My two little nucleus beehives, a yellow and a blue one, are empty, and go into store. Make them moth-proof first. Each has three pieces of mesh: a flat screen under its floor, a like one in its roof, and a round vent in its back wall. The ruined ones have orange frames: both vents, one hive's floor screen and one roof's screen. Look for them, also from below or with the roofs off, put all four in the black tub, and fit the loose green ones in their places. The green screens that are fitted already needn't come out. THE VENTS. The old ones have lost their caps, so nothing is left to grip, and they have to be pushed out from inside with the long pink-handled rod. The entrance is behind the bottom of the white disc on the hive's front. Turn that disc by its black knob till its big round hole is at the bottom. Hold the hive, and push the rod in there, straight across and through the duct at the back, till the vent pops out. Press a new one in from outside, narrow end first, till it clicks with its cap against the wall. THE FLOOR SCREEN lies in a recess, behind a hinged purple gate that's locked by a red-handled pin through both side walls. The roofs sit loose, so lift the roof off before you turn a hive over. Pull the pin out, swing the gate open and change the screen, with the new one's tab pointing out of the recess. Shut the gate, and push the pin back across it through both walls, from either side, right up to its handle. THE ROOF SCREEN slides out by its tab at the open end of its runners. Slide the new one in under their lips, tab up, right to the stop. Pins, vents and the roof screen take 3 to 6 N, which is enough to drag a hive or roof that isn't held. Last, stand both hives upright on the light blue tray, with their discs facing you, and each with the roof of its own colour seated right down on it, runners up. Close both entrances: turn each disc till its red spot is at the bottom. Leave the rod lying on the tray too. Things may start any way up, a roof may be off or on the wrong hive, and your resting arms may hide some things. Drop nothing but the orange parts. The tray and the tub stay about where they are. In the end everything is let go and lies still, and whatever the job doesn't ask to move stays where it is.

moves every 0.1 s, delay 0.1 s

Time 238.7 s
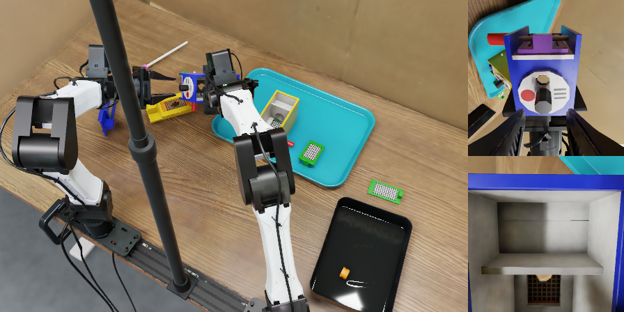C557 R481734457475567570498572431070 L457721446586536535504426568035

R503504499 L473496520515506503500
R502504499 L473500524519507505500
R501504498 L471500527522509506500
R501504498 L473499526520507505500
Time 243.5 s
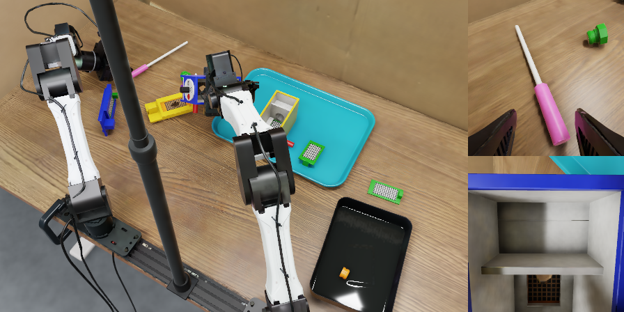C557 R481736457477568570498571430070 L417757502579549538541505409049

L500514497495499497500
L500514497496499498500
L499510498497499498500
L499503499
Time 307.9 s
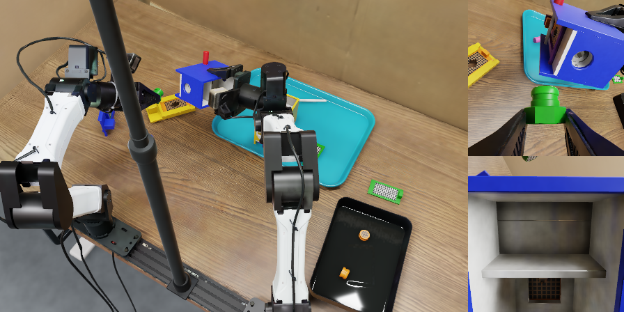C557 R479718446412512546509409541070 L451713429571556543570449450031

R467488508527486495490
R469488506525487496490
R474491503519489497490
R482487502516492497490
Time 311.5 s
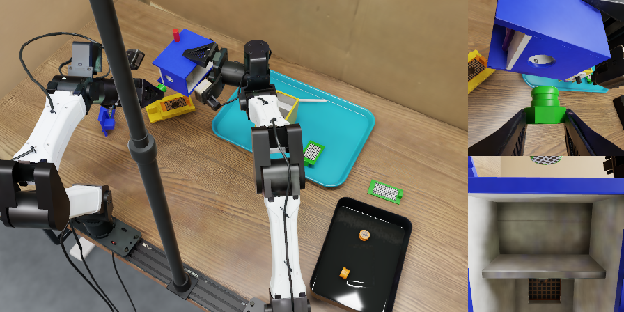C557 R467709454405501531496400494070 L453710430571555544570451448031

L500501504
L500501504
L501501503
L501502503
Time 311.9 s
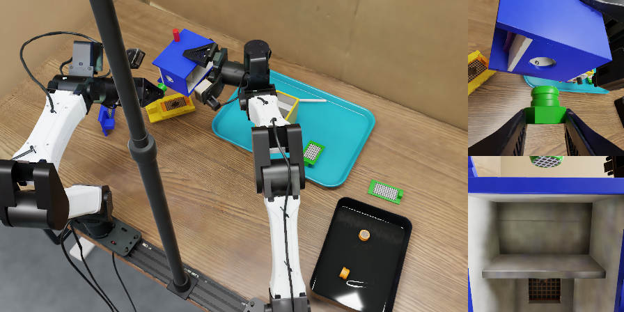C557 R467709454405501531496400494070 L453710431570556544571451449031

L500501502
hold
hold
hold
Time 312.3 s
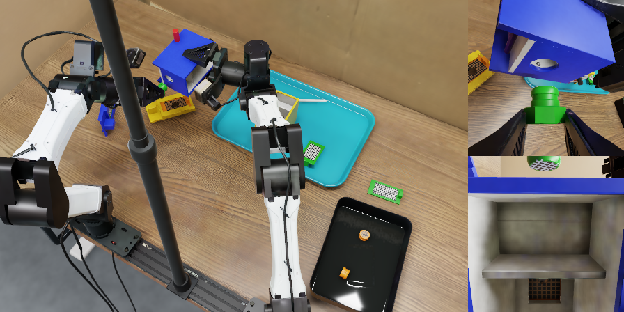C557 R467709454405501531496400494070 L453710431570556544571451449031

hold
L502500503
L503500506
L503500504
L503500504
L504499505
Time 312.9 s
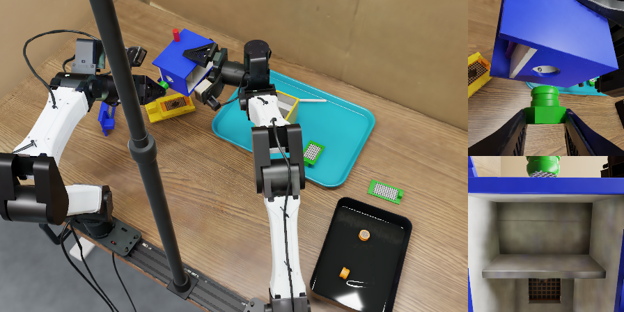C557 R467709454405501531496400494070 L454710433570556544571451449031

L504499505
L504500505
L504500505
L503500504
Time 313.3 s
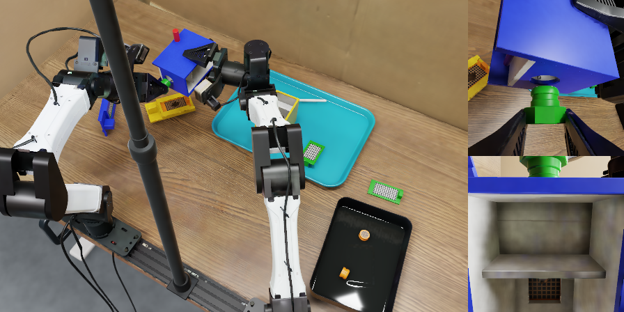C557 R467709454405501531496400494070 L455710435570556544571451449031

L501500502
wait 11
L497500497
L495501495
L495501495
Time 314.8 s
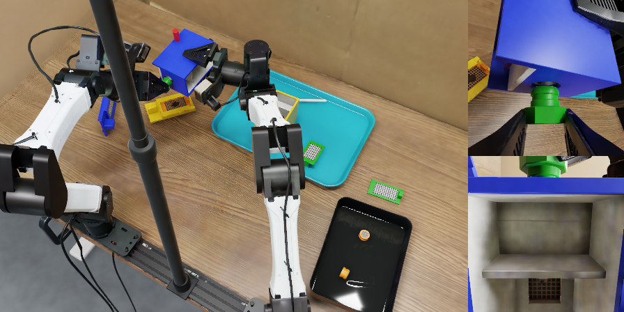C557 R467709454405501531496400494070 L456710435570556544571451449031

L495499494501502499490
L495498494502503498490
L497498496502503498490
L501498498502503498490
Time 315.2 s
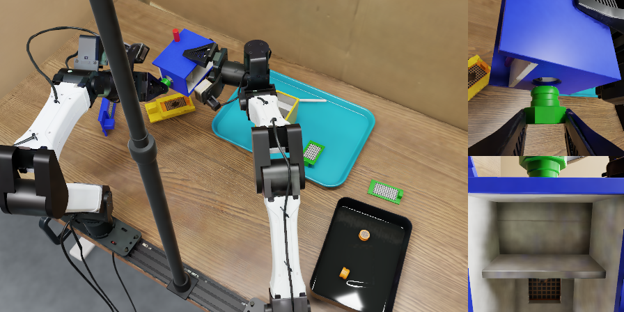C557 R467709454405501531496400494070 L455710435571556544570451449031

L502498500
L503499502
L502500501
hold
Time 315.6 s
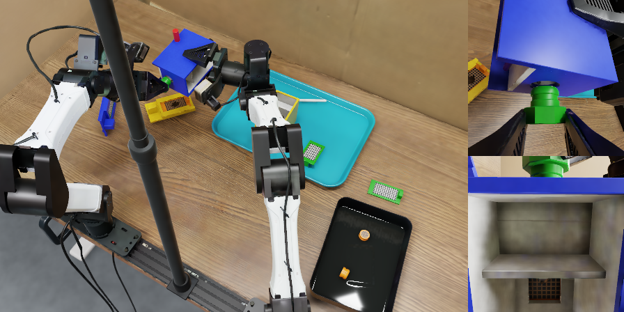C557 R467709454405501531496400494070 L455710435571555544570451448031

hold
hold
hold
hold
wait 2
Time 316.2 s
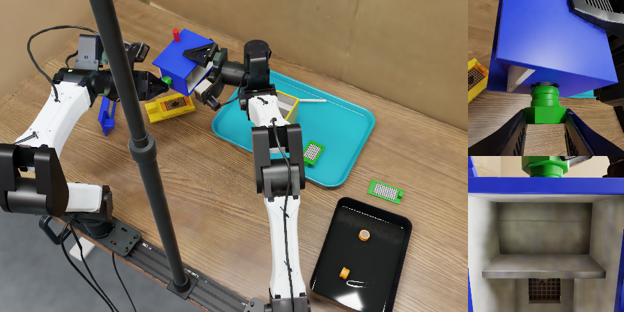C557 R467709454405501531496400494070 L456710435572554543569450447031

hold
hold
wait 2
L499500502
L499500503
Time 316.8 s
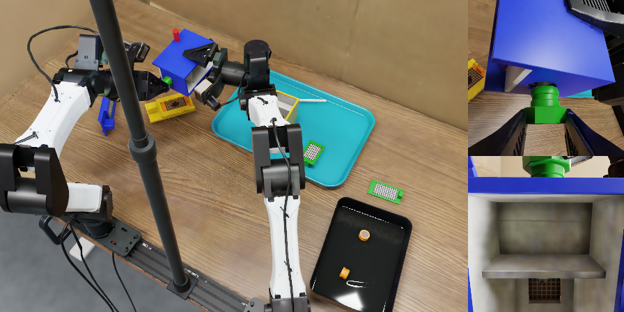C557 R467709454405501531496400494070 L456710435573554543568450447031

L499500503
L499499503
L499498502
L499498502
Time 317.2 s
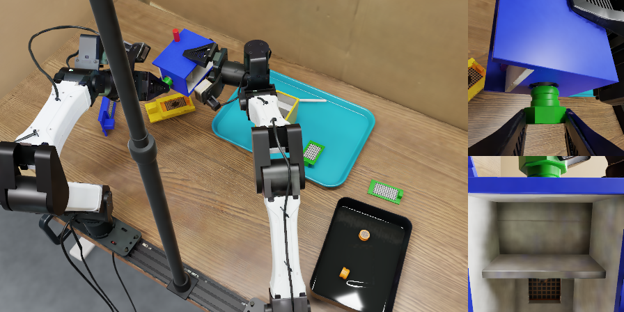C557 R467709454405501531496400494070 L456710435573554542568450447031

L499498502
L499498502
hold
hold
hold
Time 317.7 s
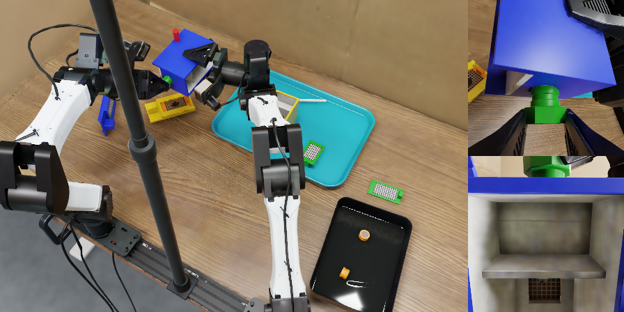C557 R467709454405501531496400494070 L456709436573554543568450446031

L501500502
L504500504
L504500504
L505499505
L505498506
L505497506
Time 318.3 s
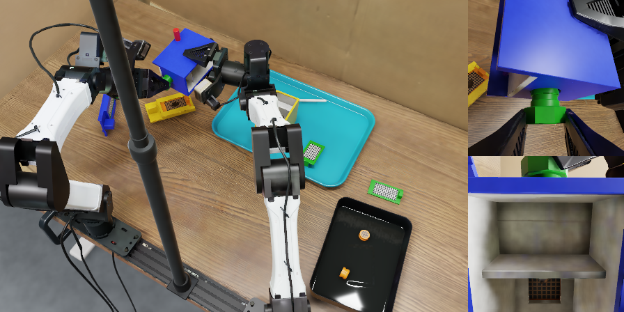C557 R467709455405502532496400494070 L456710438573554543568450446031

R499500497 L505497506
R499501497 L506497507
R499501497 L505497506
R499501497 L506497507
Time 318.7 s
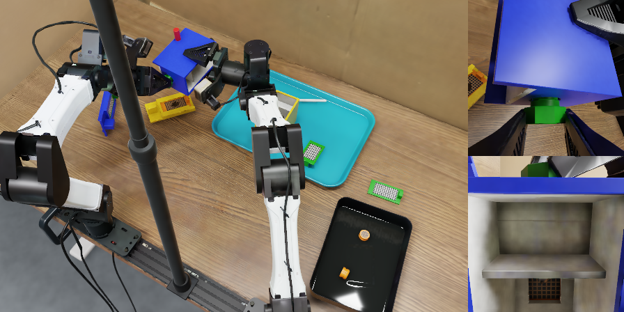C557 R467708455405502533496400494070 L458710439573554542568450446031

R499501498 L506497508
R499501498 L505497507
R499501498 L505497508
R498501497 L506497509
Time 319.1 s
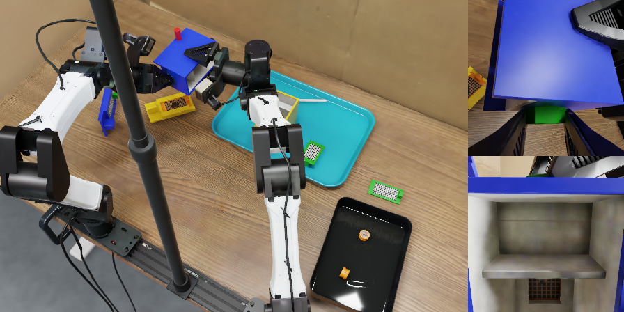C557 R468708455406502533496400494070 L459710440573554541567449446031

R497501497 L506497509
R495501496 L505496509
R494501495 L505496511501498502490
R493501494 L505496510
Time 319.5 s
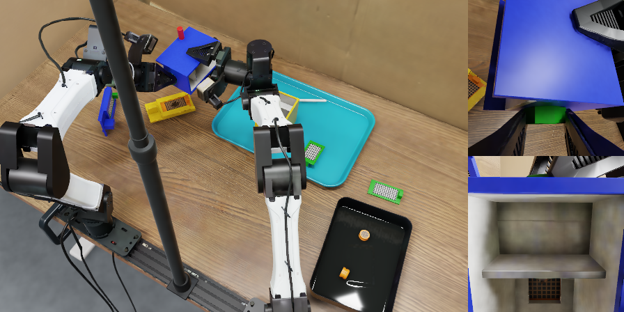C557 R470708456406502535496400494070 L460710442574554540567449446031

R492501493500497500490 L505495511501499502490
R489500492500496500490 L505495512
R488501491500495500490 L505495512501499502490
R487501489500494500490 L505494512502500502490
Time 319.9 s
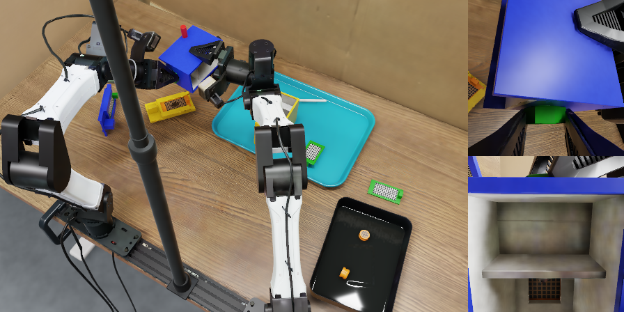C557 R471709458407502538496400494070 L461710443574555539566448446031

R485501488500493500490 L506494512503501502490
R484501486500492500490 L505494511504502502490
R483501485500491500490 L506493512504502502490
R481500484500491500490 L506492512504502501490
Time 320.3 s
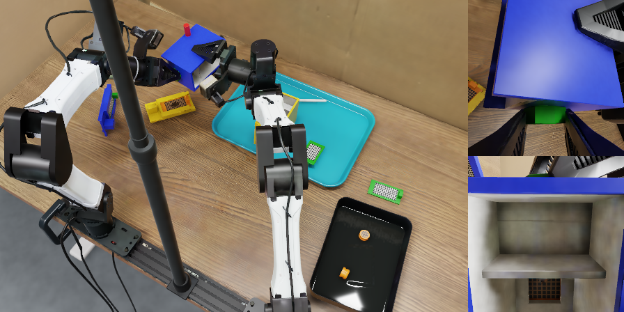C557 R473709459409502541495400494070 L462710445575555536565449444031

R480500483500490500490 L506492511504502501490
R479500481500489500490 L506492512504501501490
R477500480500488500490 L507492513505501500490
R477500479500488500490 L507491512505501500490
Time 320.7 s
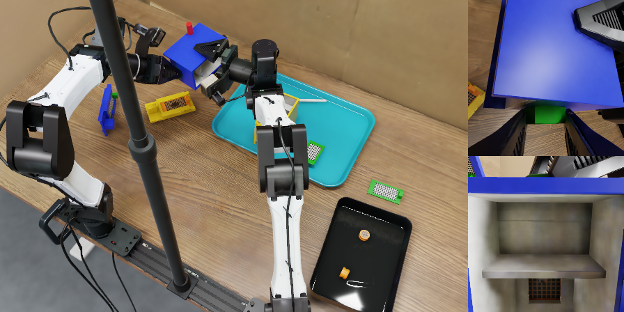C557 R474709460410502543495400494070 L463710447576555534563449442031

R476500478500487500490 L506492510504500500490
R474500477500486500490 L505491509504500501490
R474500477500486500490 L504491509504499501490
R474500477500486500490 L504491509505499501490
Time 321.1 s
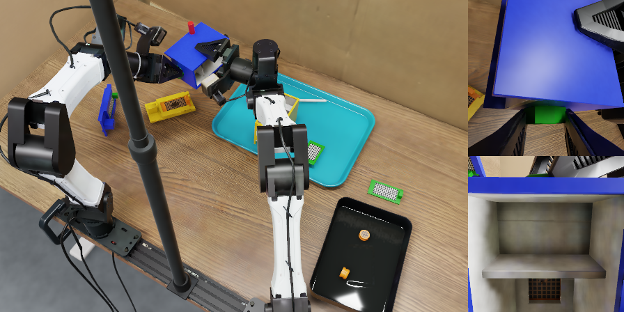C557 R475709461410502544495400494070 L464710447577555533562448441031

R474500476500486500490 L504491508505499501490
R473500476500486500490 L504492508504499501490
R473500476500486500490 L504492508504499501490
R474500477500486500490 L504491508505499501490
R474500477500486500490 L500496499502500500490
R473500476500486500490 L496500490500501500490
R473500476500486500490 L496500490
R474500478500487500490 L498500492
R477500481501489500490 L500500495
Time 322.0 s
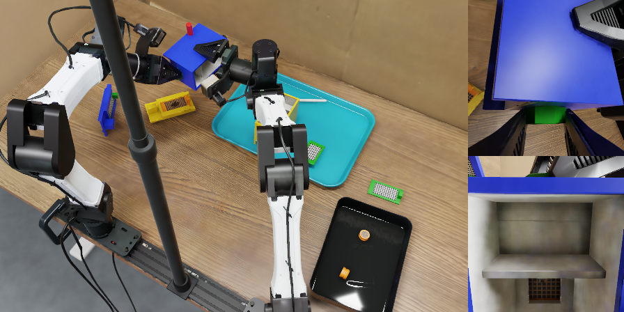C557 R474709459409502541495400494070 L463710446577555532562448441031

R477500481501489500490 L500500495
R477501481500489500490 L500500495
R477501481500489500490 L500501495
R477500481501489500490 L500501495501501500523
R477501481500489500490 L500501495501501500523
R478501482500489500490 L500501496501501500519
R478500482500490500490 L499502498
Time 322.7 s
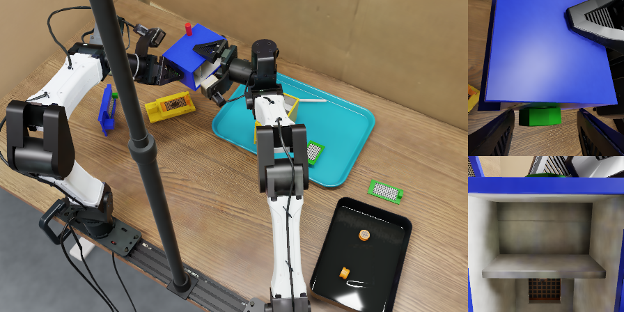C557 R473709459409502541495400494070 L463709445578555531561448440052

R478500482500490500490 L499502498
R479501482500490500490 L499503498
R479500482500490501490 L499502498
R478500482500490501490 L499502498
R479501482499490500490 L499503498
R479502482498490500490 L499503498
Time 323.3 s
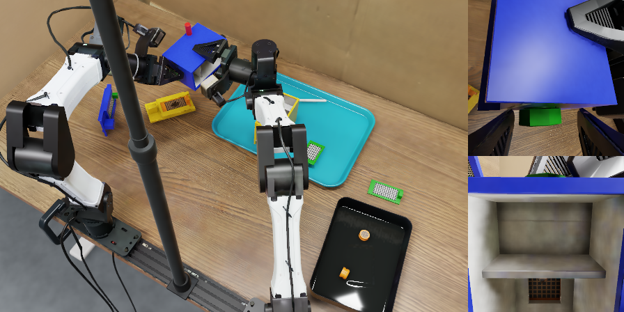C557 R473708459409501541495400492070 L463709445578554531561448440052

R479502483499490500490 L500503498
R480501483499490500490 L500503499
R480501483499490500490 L499494501504500501500
R480501483499490500490 L498485503506500500500
R480501483499490500490 L494484501506500500500
R480501483499490500490 L491483498506500500500
R482501484499491500490 L485480494507500500500
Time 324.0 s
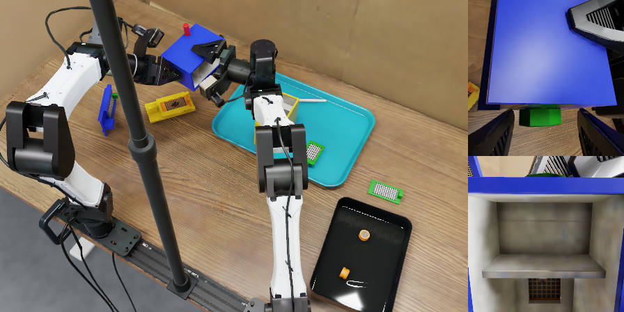C557 R471708458408501539495400492070 L461709444577555531561446442053

R486501486499492500490 L481477491508501501500
R490501489499494500490 L479476490509501501500
R496501495 L481477488509502500500
R516498502498506502490 L486481491508502500500
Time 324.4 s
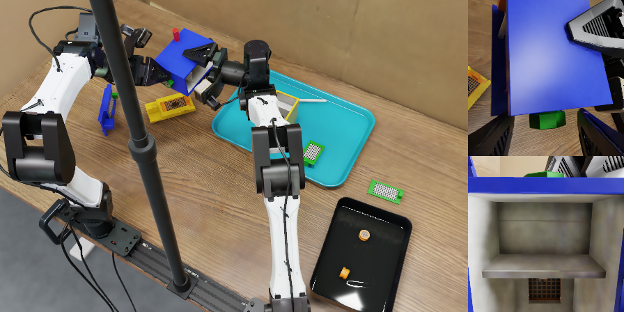C557 R466708453404501529497400493070 L454705440576555533563448442053

R535494509497513504490 L490485492506502500500
R551488512495518507490 L502495492498504498500
R559473512496521509490 L511502495492504496500
R568461512496523511490 L515501499489504495506
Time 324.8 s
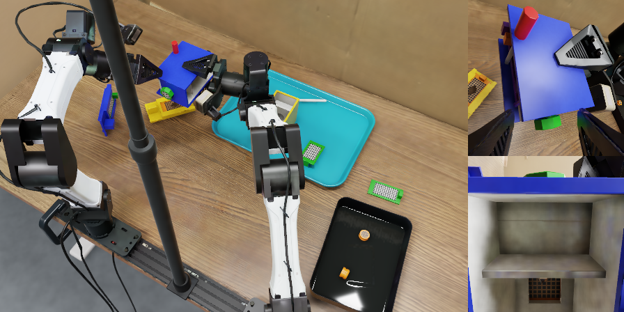C557 R469715449404499528501400499070 L452701440577554533561449439053

R570456511496524512490 L516501500486503494506
R561459511496522512490 L515498499487503494500
R560464511495523513490 L517494499485503492505
R562467510494524514490 L519493500482503491505
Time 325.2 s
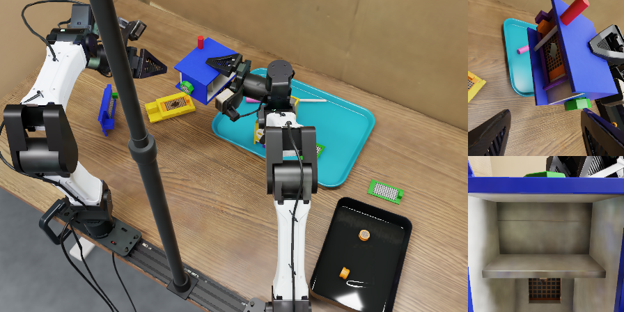C557 R481709447407493536508400500070 L455701442580554527558441444059

R559469511494523513490 L519494500483503492500
R559468513496522513490 L520493501481503491506
R557466512497521513490 L522491501479503489506
R547469513498519511490 L525490503477504488508
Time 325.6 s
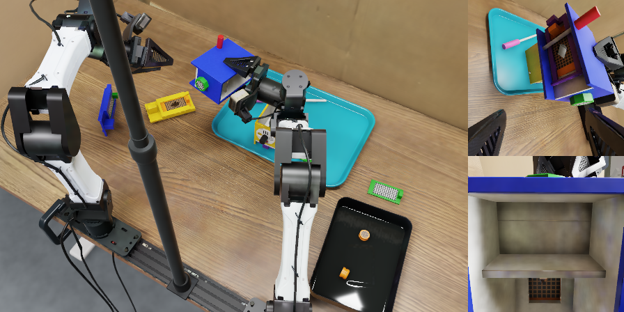C557 R491707446411488543516401506070 L459699444585551517552428453067

R539471514499518509490 L526490502475504488505
R532472514502517507490 L526489503475504487507
R530472513503517505490 L526488502475504487505
R530472514504517505490 L525487502474504487508
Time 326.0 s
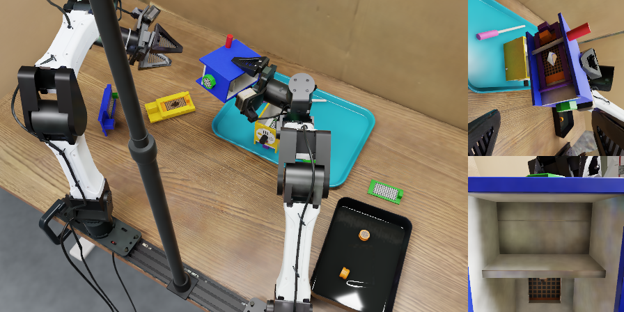C557 R495707446412487546520403511070 L465695448591542502541413472078

R530472514504517505490 L526487502474504487506
R528475514504516505490 L519491500481503490500
R522483513503513504490 L519493499485503492505
R513493512501510503490 L518493498487503493505
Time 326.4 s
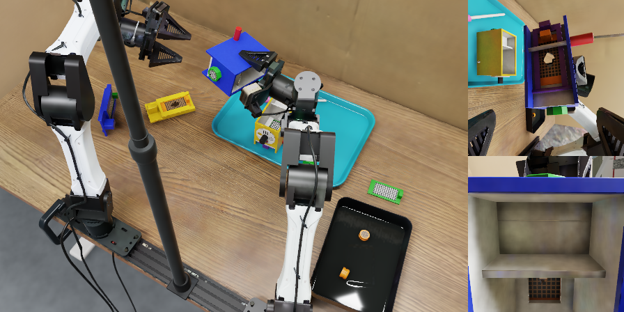C557 R500701447416484551522403506070 L470692450594533494532406486085

R507499510499507503490 L519494499488503494500
R504500507499505502490 L517497499489503495500
R502501504499503501490 L515499496489502496500
R501502502 L515501493489502496500
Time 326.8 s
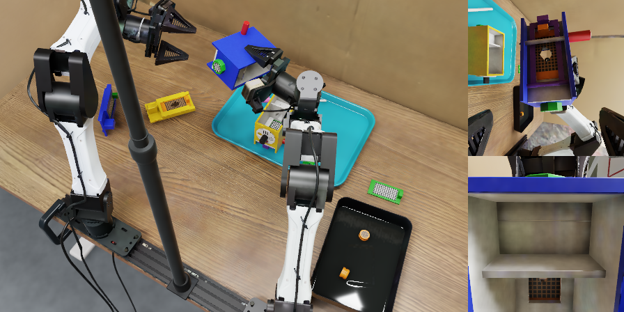C557 R502699449420482557525403504070 L474690452596527491526404492088

R499502501 L515502490488502497500
R498501500 L513505487487502498500
L510506487488501499500
L507506487491501499500
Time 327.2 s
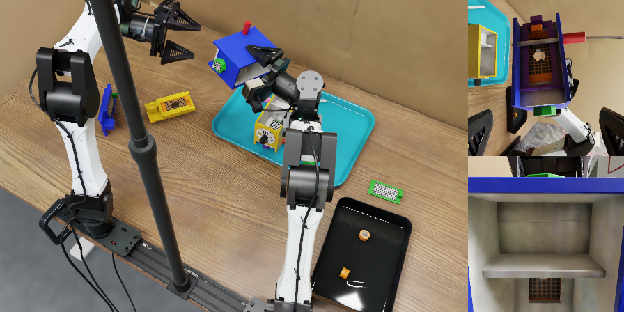C557 R503699449421482558525403505070 L477691452597524489523403497088

L506503486492501500500
L505500486494501500500
L505497486496502500500
L505498486496502500500
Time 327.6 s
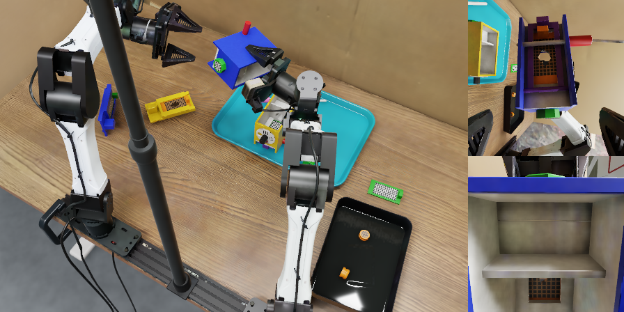C557 R503700449421482558525403505070 L477692453597523490523403500088

L505498486497502499500
L505498487497502499500
L504498489497502499500
L503498493
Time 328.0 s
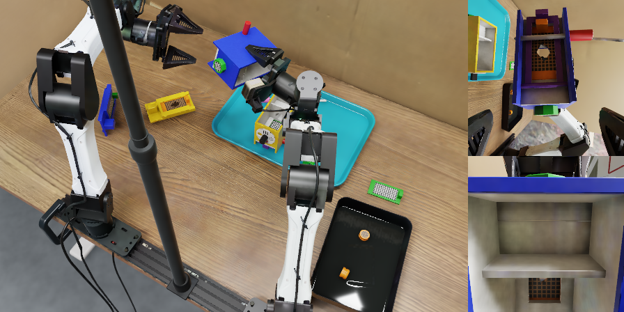C557 R503700449421482558525403504070 L478691450597523488523403501088

L501500496
L500501498
hold
hold
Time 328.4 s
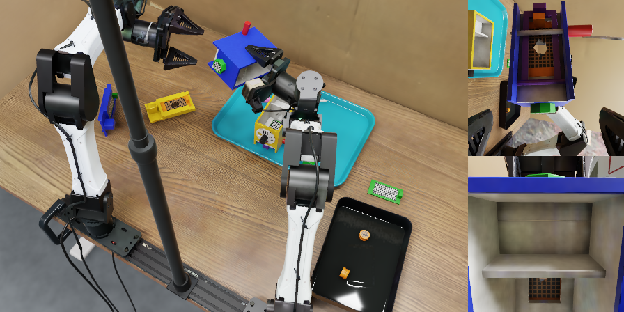C557 R503700449420482558525403504070 L478691449597522487523403503088

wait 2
L501503500501499502500
L502506500501498503500
L504506499500497502500
L505506498499496503500
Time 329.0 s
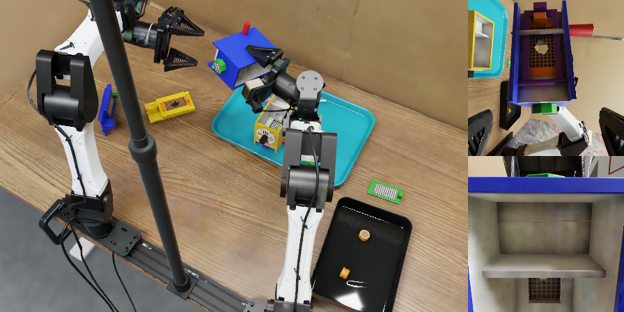C557 R503700449420482558525403504070 L479692449597522488522403501088

L505506497497496503500
L504505498496497503500
L502505500496497502500
L501505503497498502500
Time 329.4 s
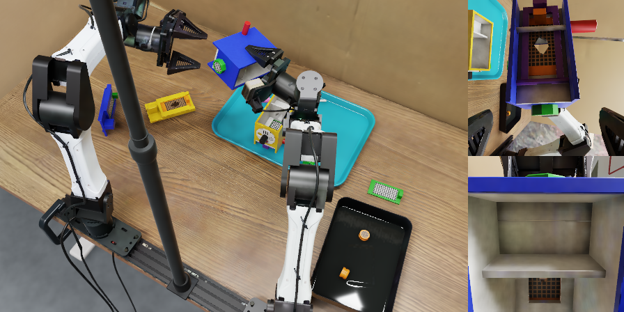C557 R503700449420482558525403504070 L480692447597522489522403502088

L500504503498498502500
L500503503
L500503503
L500502503
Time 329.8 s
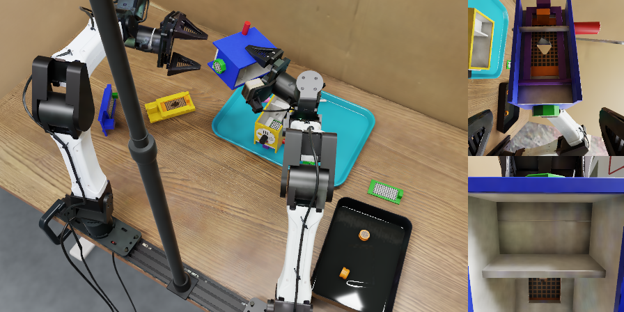C557 R503700449420482558525403504070 L480693447597522490523403504088

L500502502
L501501502
hold
hold
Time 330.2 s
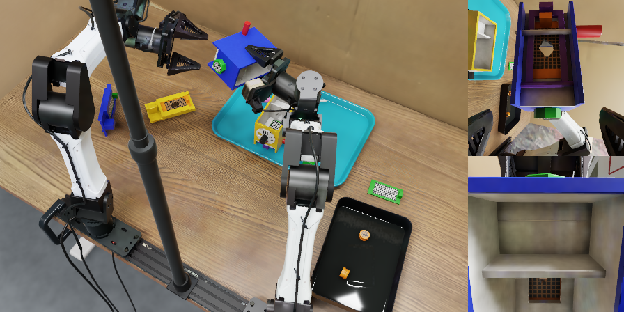C557 R503700449420482558525403504070 L480693448597523491524403504088

L502501500
L504501500
L508503498
L511503497
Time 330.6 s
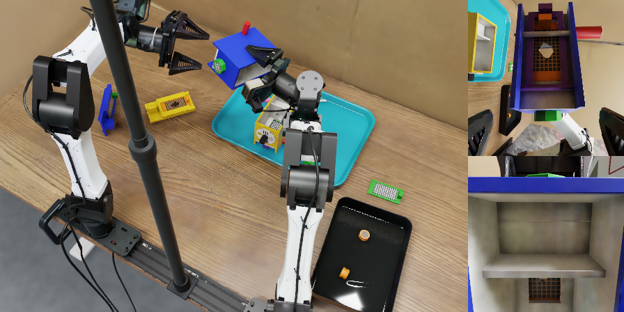C557 R503700449420482558525403504070 L481694448597523491524403503088

L514503496
L516503497497499501500
L516504497496499501500
L516505497495499501500
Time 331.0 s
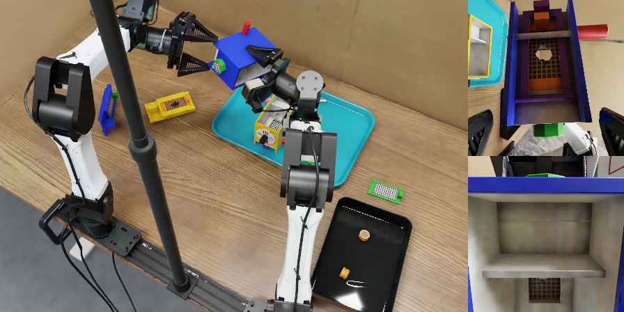C557 R503700449420482558525403504070 L487695447597523491523403500088

L516506497495498502500
L517506498496498502500
L515506499496498502500
L512506500496498501500
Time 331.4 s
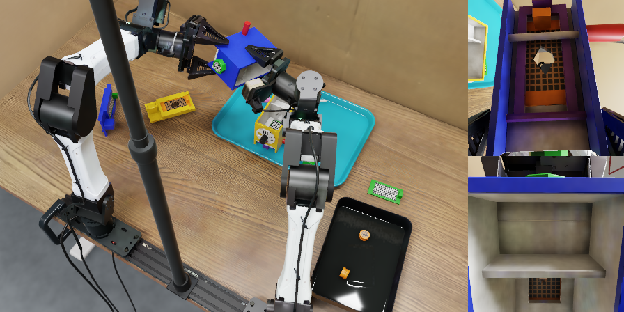C557 R503700449420482558525403504070 L494696446597523490523403501088

L510507501496498501500
L507508501496498502500
L507507501497499502500
L507506502
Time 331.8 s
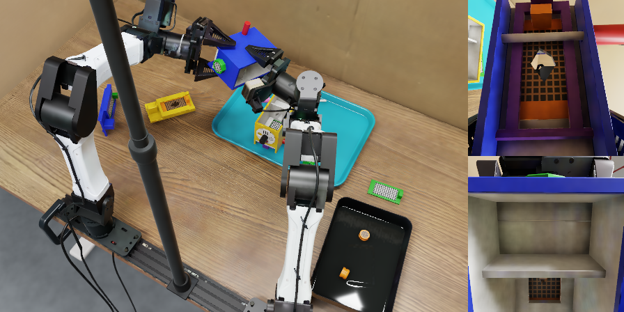C557 R503700449420482558525403504070 L496697446597523490523403503088

L508505502
L508506502
L507506502
L504507503
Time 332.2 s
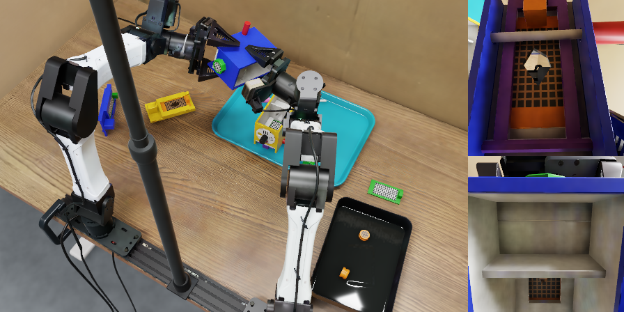C557 R503700449420482558525403504070 L499696445597523490523403502088

L502508504
L501508504
L501507504
L501507504
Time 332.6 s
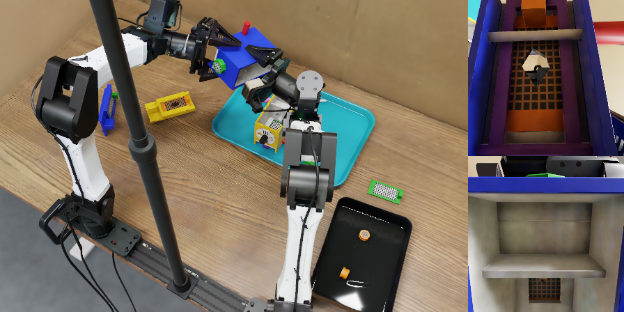C557 R503700449420482558525403504070 L499696445597523491524403503088

L501507503
L501507503
L501505502
L500503501
